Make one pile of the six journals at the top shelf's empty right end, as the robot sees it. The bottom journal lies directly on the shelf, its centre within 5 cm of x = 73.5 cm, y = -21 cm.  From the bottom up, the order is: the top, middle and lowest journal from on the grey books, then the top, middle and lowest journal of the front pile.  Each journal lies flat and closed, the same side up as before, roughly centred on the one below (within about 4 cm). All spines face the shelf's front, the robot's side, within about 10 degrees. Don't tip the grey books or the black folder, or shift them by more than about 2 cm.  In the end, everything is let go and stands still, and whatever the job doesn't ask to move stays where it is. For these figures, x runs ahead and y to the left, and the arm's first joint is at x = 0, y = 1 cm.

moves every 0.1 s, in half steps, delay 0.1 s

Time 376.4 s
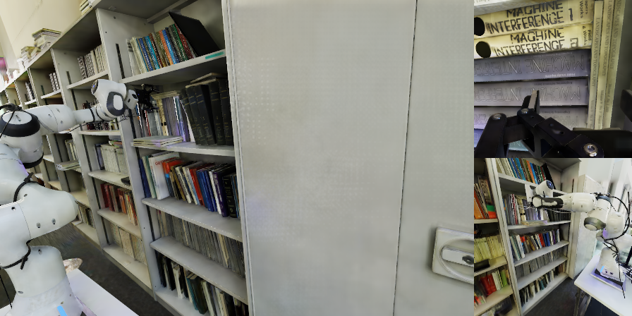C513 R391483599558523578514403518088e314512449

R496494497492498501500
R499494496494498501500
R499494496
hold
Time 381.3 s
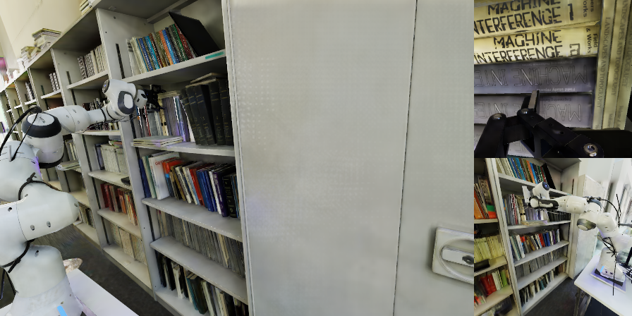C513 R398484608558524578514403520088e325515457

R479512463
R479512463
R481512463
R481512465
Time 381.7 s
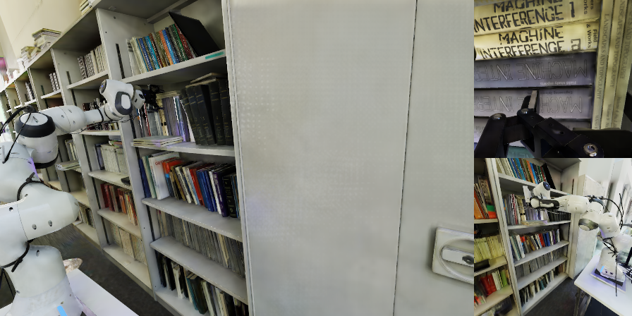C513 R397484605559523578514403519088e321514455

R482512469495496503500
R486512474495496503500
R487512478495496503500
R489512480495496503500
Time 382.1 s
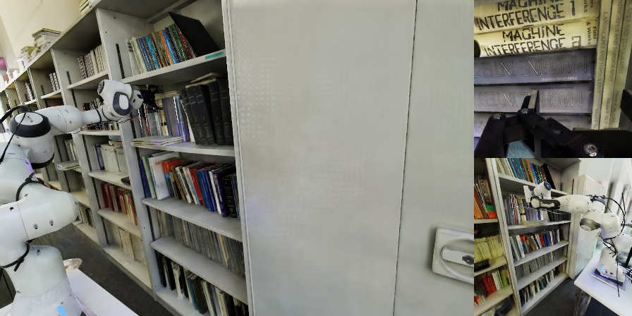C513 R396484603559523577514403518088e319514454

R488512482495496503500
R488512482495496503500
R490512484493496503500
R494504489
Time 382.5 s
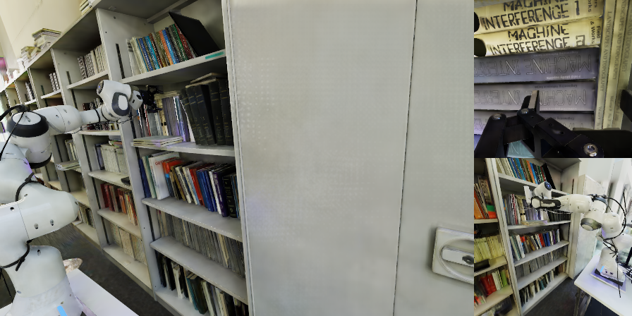C513 R395487602558525577515403520088e318513452

R499488494
R503480496
R504482501
R502488502
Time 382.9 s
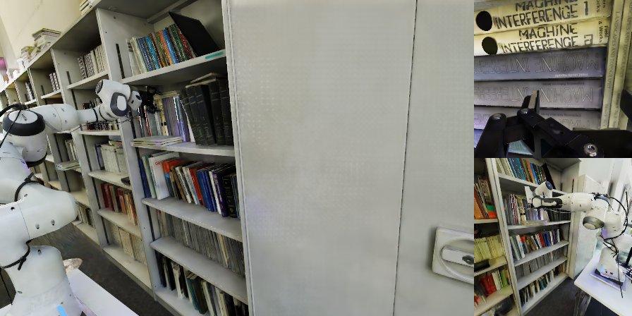C513 R395487600557527578516404521088e317511451

R499494506
R497496508
R497496508
R499498508
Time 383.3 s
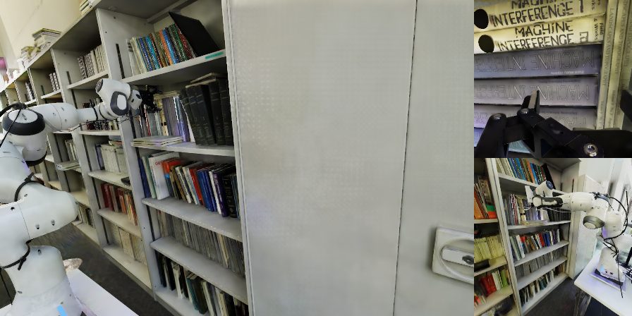C513 R394486600557526578515404521088e317511450

R501500506
R503500505
R506500503
R506500503
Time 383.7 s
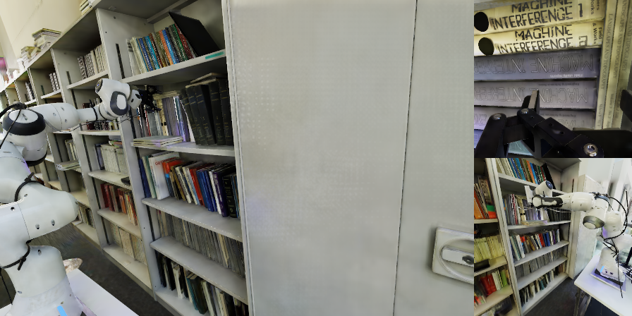C513 R394486601557526578515404522088e318511451

R504500503
hold
hold
hold
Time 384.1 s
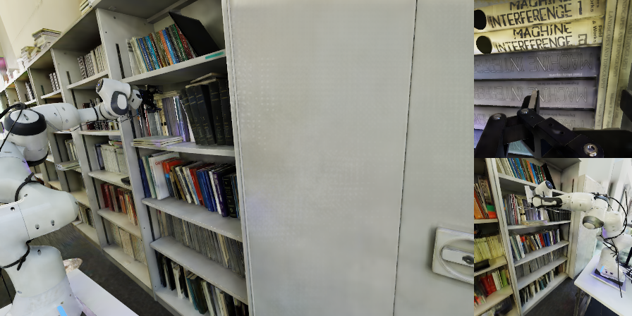C513 R395486601557526578515403522088e318511451

hold
hold
hold
hold
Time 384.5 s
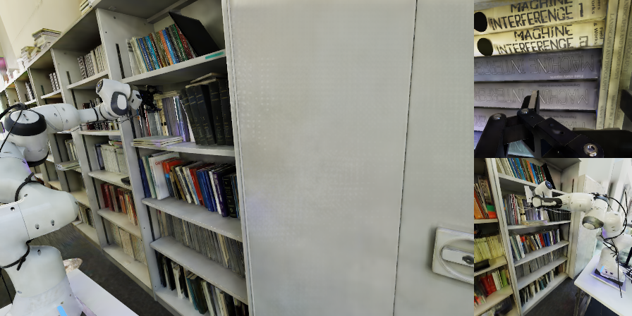C513 R394486601557526578515403521088e318512451

R496488497505500497492
R490478497509500493492
R481466495516500488477
R473460490523500483484
R473464490525500481469
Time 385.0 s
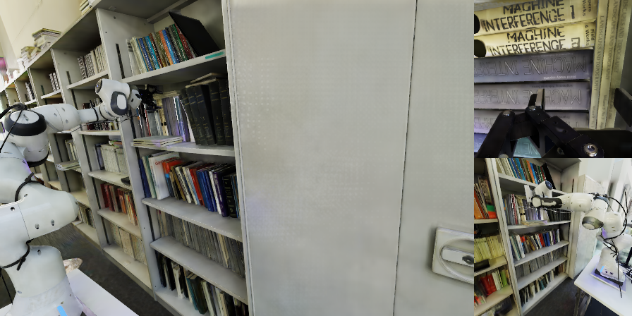C513 R393482602558520579511402517067e317512452

R476470486525500481479
R484476484523502483466
R493474481522502485473
R497470479518502488474
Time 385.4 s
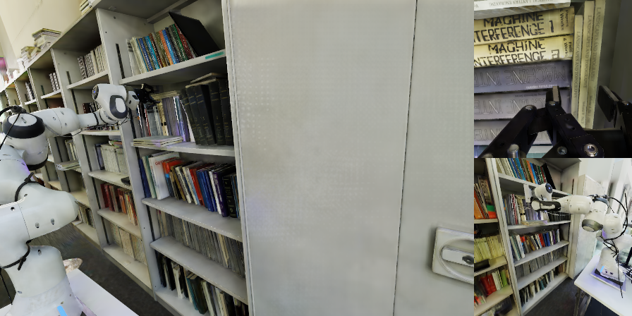C513 R389478602559507581503400507038e315515452

R499466480515502492483
R501472482511502496493
R500480484508500499500
R498488488506500499500
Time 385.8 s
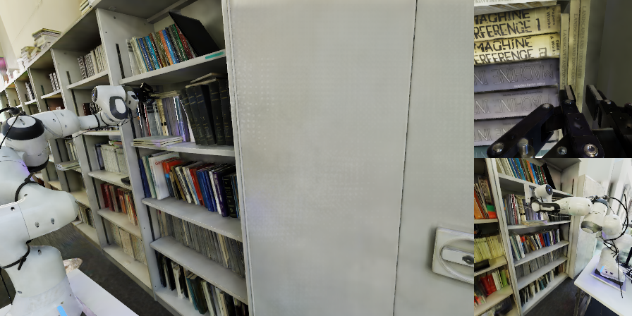C513 R390475601560503580500400504021e314516453

R496490489506498499500
R496492489506498499500
R496492489506498499500
R498496490
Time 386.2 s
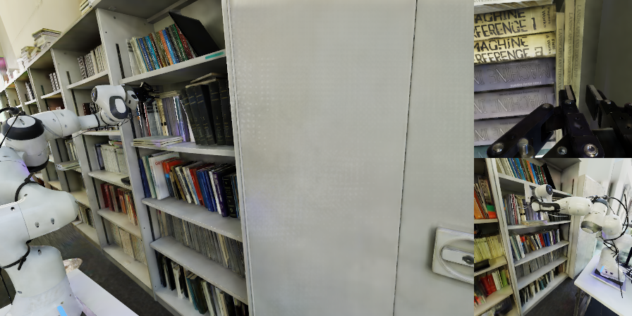C513 R389473601559501581500400501021e314516453

R499500490
R501504492
R501504494
R501502496
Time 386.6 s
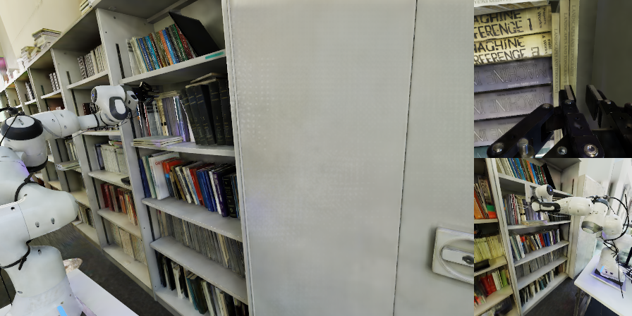C513 R389473600559500581500400500021e313516453

hold
hold
hold
hold
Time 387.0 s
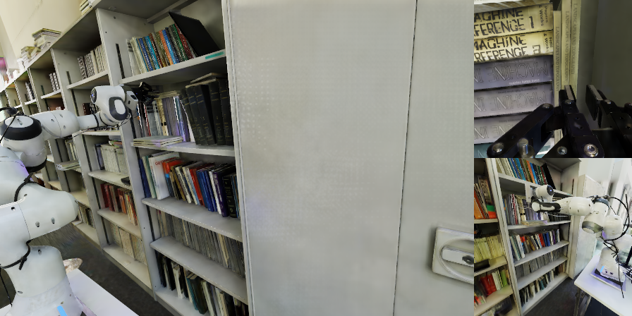C513 R389473599559500581499400501021e313516452

R484500514500494502500
R466502527500486502500
R441502546500478502500
R422500559500468502500
R431492555500470502500
R440482552501472504500
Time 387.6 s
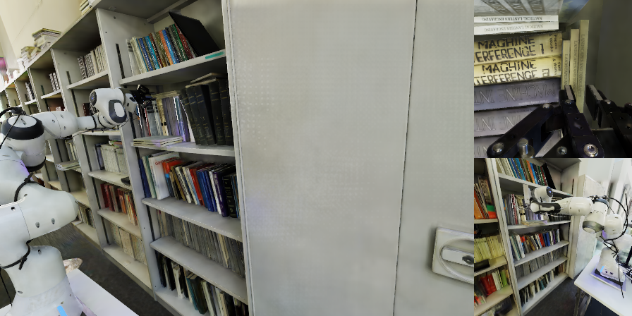C513 R380477606551501586498400502021e314515452

R451472545501474504500
R455472544501476504500
R460472539504478503500
R470470528504484503500
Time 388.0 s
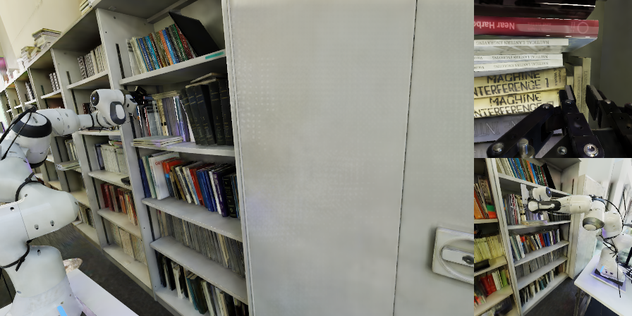C513 R374478611542502591499400502021e319513453

R476470525504488503500
R480472523502490502500
R480474525502490502500
R482478526502490502500
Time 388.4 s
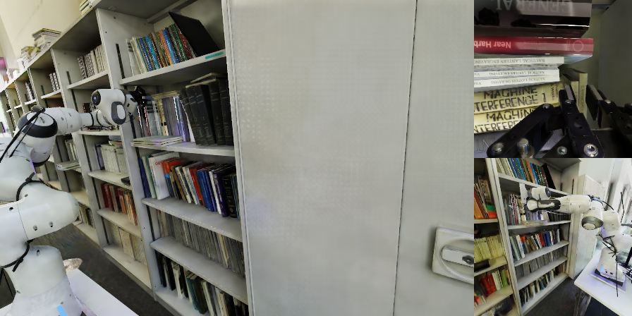C513 R371477614539501592499400501021e321513455

R484480526500490502500
R486480526500492500500
R486480524500492500500
R489480519500494500500
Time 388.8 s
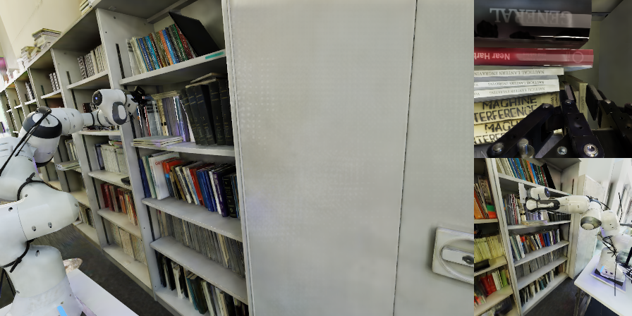C513 R370476616537500593499400500021e323514456

R492482515
R492484513
R492484511
R492486511
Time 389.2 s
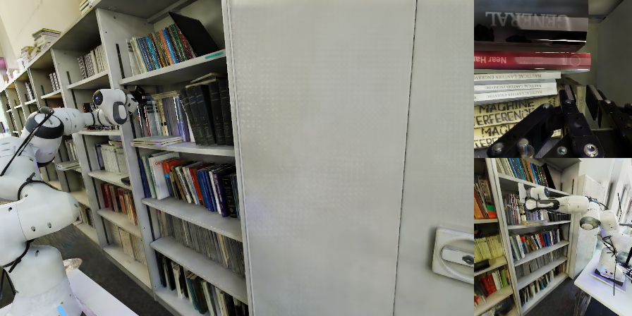C513 R369476617536500593499400500021e325514457

R495486509
R497490506
R497494504
hold
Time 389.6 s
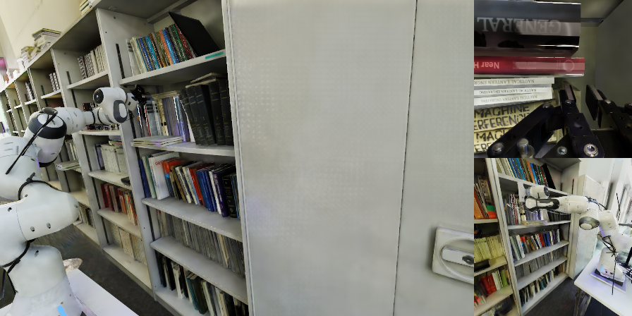C513 R369474618535500594499400501021e326515458

hold
hold
hold
hold
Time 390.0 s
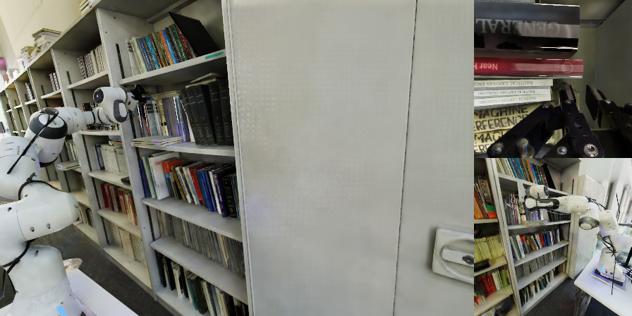C513 R368474618535500594499400501021e327515458

hold
R507502505
R510502514
R513502518
R513498522
R511498524
R506498525
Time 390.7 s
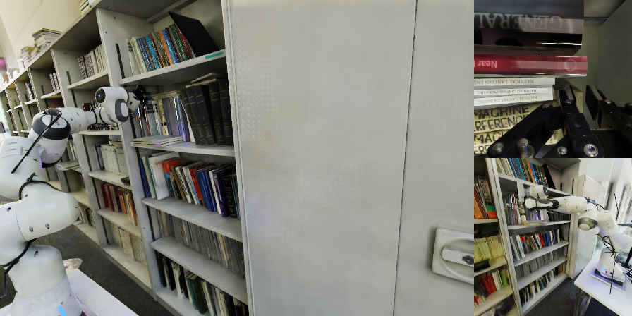C513 R370475620535501594500400502021e329516460

R504498527
R506500527
R507498521
R504498515
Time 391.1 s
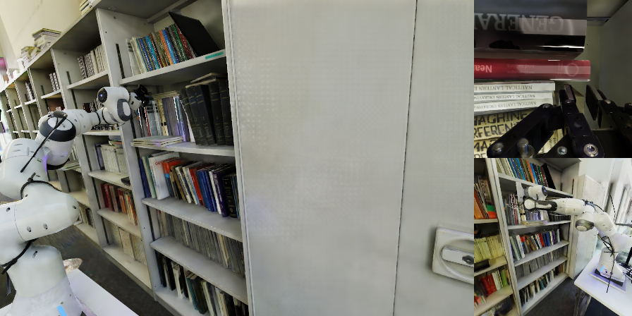C513 R371475623535501594500400502021e332519462

R501498508
R499496504
R500496502502500500479
R500496502502500500479
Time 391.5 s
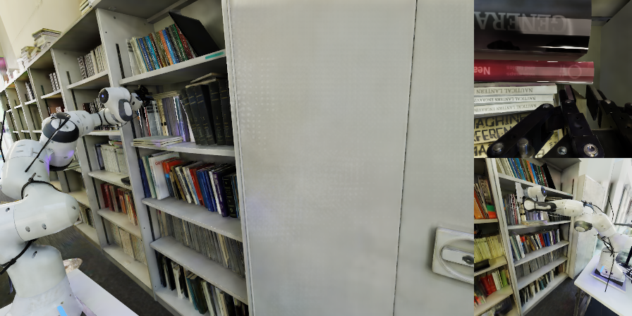C513 R371475624535501594499400501018e333520464

R500498502502500500482
R500500502500500500489
R500500502500500500489
R500500502500500500489
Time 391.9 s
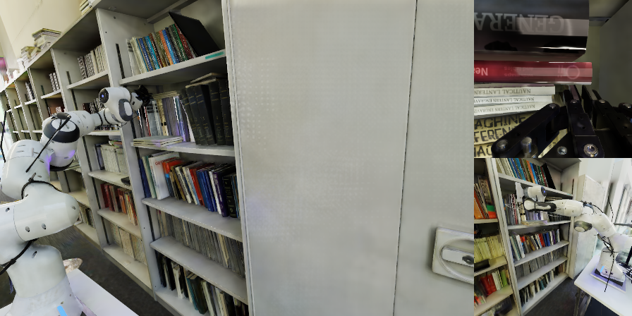C513 R371474624535501594500400501011e334521464

hold
hold
hold
hold
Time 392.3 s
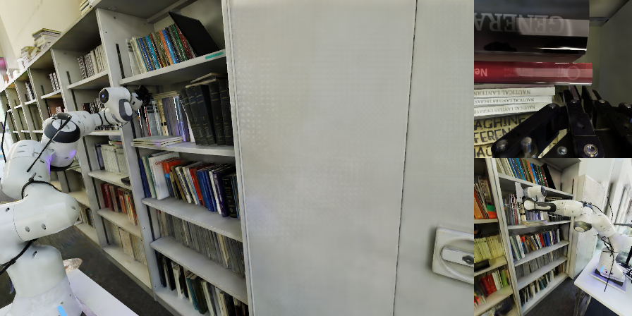C513 R371474625535501594500400501011e333521464

R493500491
R488498484
R483498475
R480498469
R479498463
R480498461
R481498463
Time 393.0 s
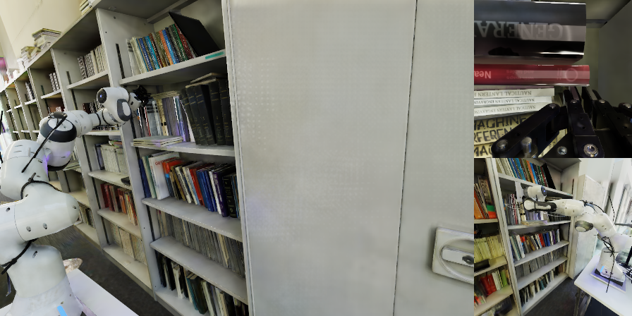C513 R369474623535501594500400501011e331519462

R483500463
R485500463
R487500464
R489500466
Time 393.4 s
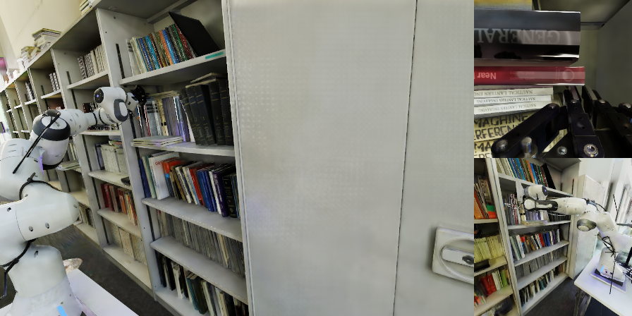C513 R367474620535501594500400501011e327517460

R492500471
R494500475
R497500479
R497500479
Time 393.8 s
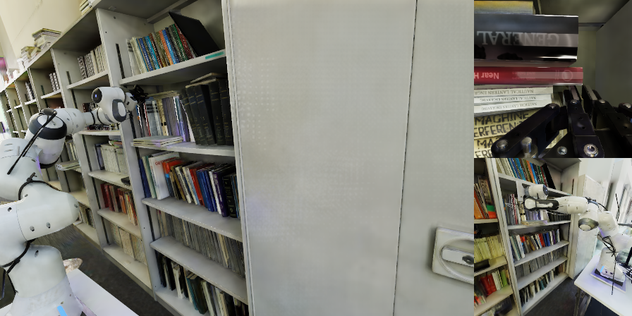C513 R366474619535501594500400501011e325515458

R501500482
R504502486
R507504491
R510504498
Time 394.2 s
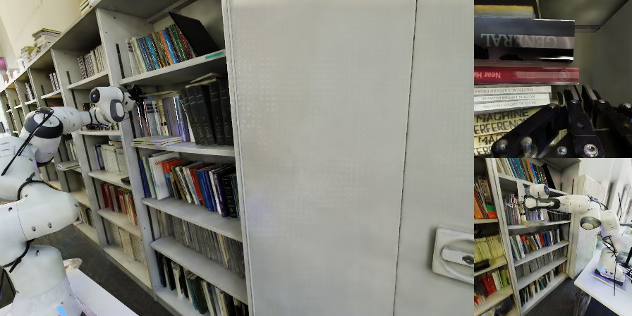C513 R365474617534501594499400501011e324514456

R512504500
R510502501
R508502503
R505500505
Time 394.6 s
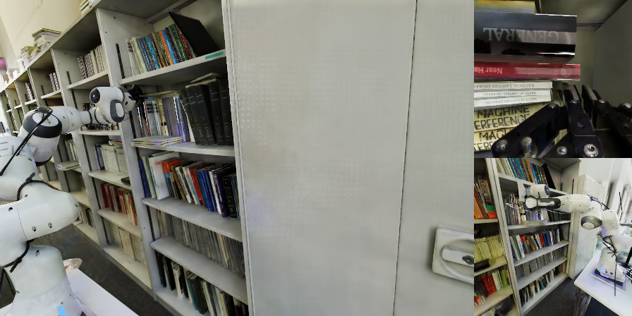C513 R366474616535501594499400501011e323513455

R503500505
R503500505
R503500505
R501500504
R499500504
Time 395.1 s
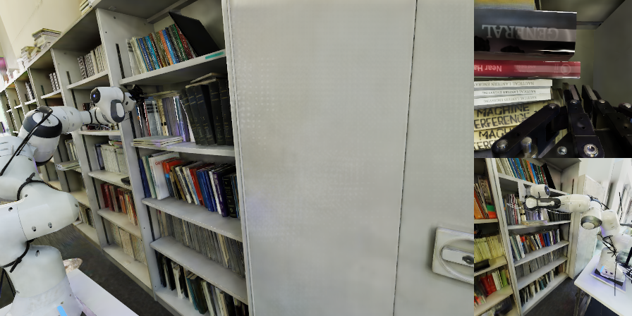C513 R367474616535501594499400501011e324513455

R497500506
R495500505
R495500505
R495500503
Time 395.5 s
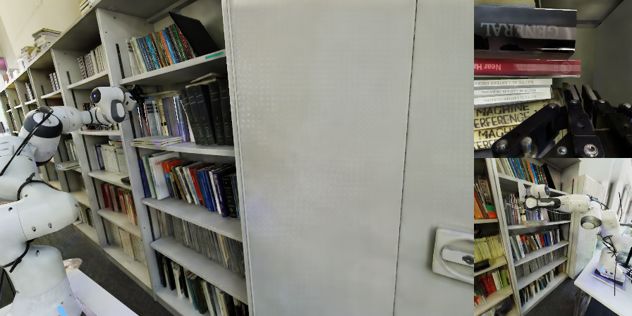C513 R367474616535500594499400501011e324513456

R495500503
R493502503
R495502503
R495502503500500500514
R496502501500500500511
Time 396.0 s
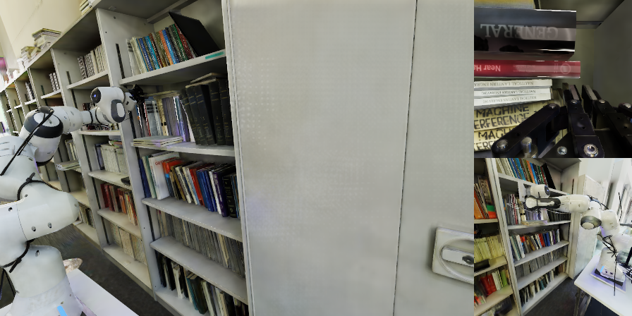C513 R367474617535501594499400501011e324513456

R498502502500500500511
hold
R504504501
R506506499
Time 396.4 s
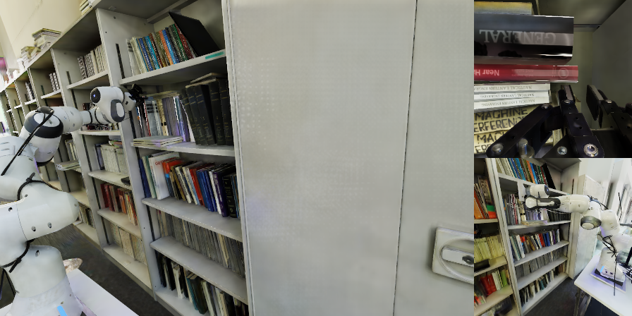C513 R366474617534500594499400501022e324514456

R504504499
R504504499
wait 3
R495502481
R489502462
R494500447500502500500
R498500435500504502500
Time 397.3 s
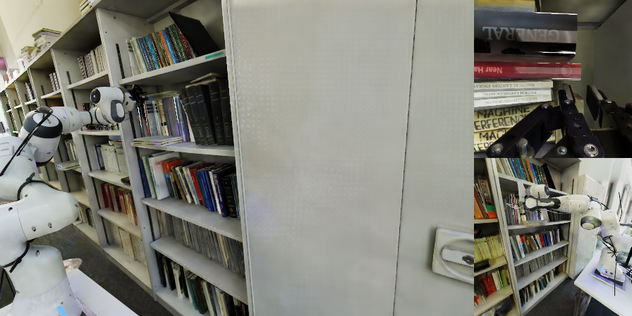C513 R366474615535500594499400500022e322513454

R525500429500512502500
R549504426498518500500
R572506426498524500500
R579510429498528500500
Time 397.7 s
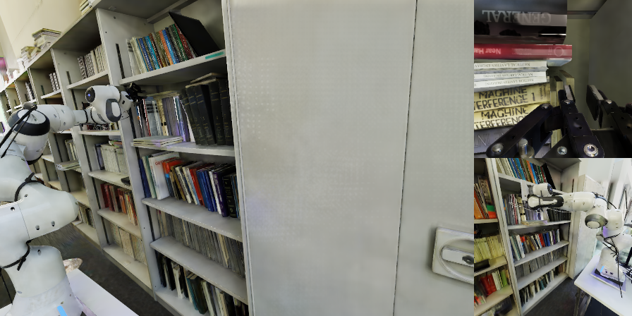C513 R370472607541500591500400500022e317510449

R569512442500526500500
R558514450500524500500
R547514458500520500500
R540512463500516500500
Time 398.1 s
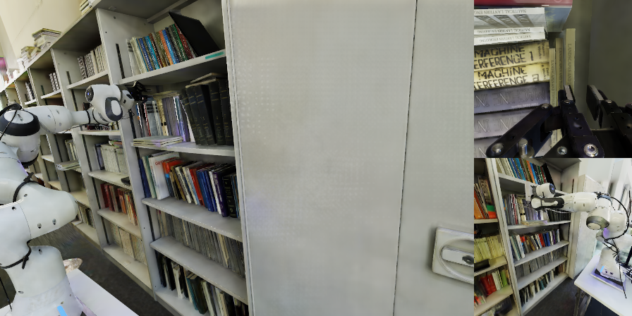C513 R380473600551501586500400501022e313511448

R535510467500514500500
R524508473500510500500
R520508477498508500500
R517508478
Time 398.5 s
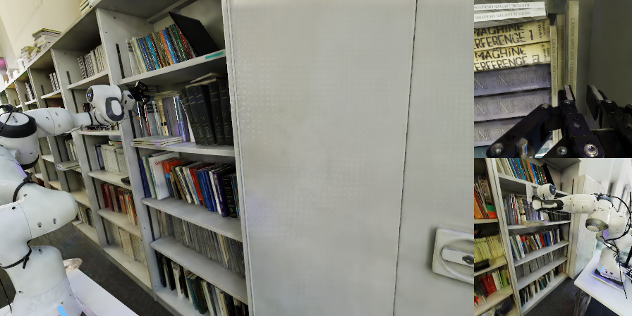C513 R384473597555500583500400500022e311513448

R519508479
R519508479
R521508479498504500500
R519508479
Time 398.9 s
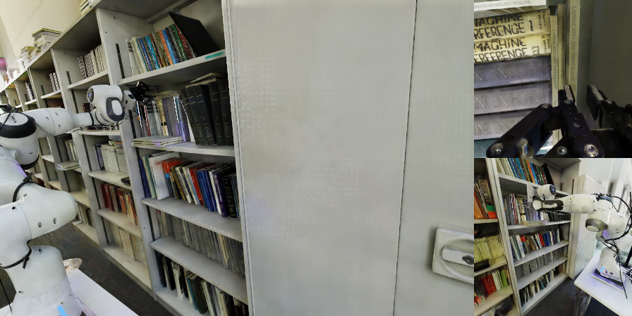C513 R387473596557500582500400500022e311513448

R515506482
R509506483
R504504486
R502504486
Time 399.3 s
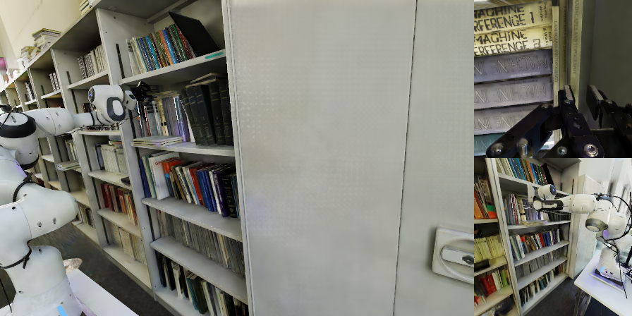C513 R388473595558501582500400501022e311513448

R502504486
R502504486
R502502488
R499500492
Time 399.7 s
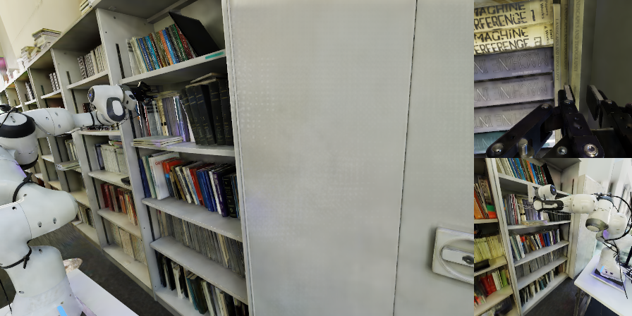C513 R389474594558501581500400501022e310513447

R501500494
hold
hold
hold
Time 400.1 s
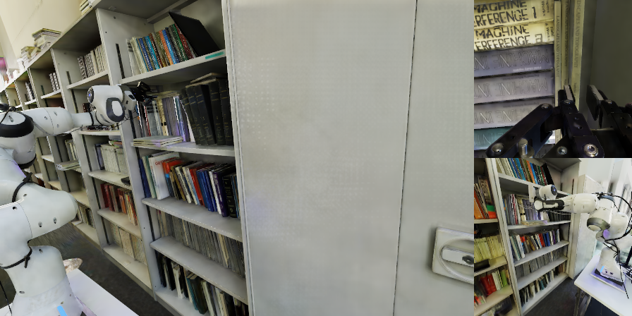C513 R389474593558501582500400501022e310512446

R497500504
R497500504
R497500504
R497500504
R497500504
R499500504
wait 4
R507498509
R512498516
R517498523
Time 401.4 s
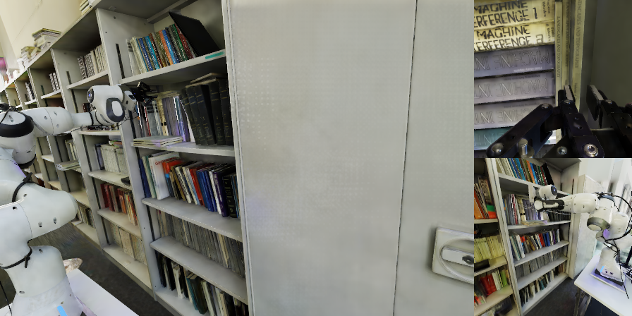C513 R389474594557501582500400501022e311512447

R522496528502502500500
R522496530
R522496532
R519498533
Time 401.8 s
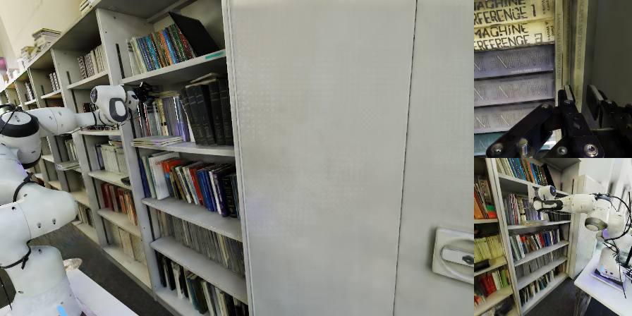C513 R392474597557500582499400501022e314513449

R519502535
R514504528
R509506524
R506508517
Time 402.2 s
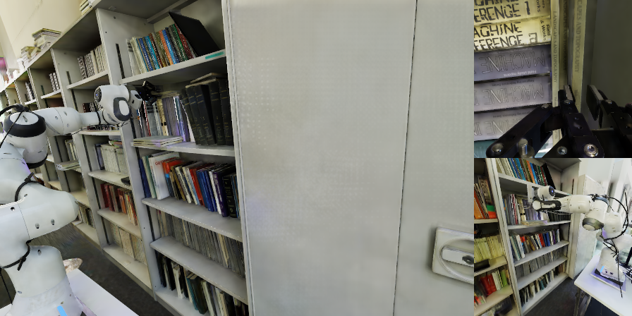C513 R394473599557499582499400500022e317513452

R502508514
R502510512498506502478
R502508512498506502478
R503506509498506500481
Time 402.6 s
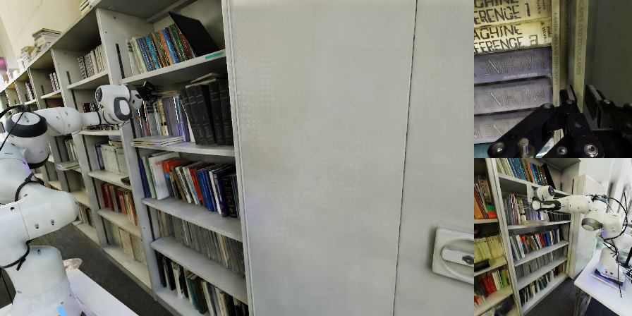C513 R394474600557501582501400501011e317514453

R503500505500504498489
R504498501500504498489
R504498499500502500489
R503498496
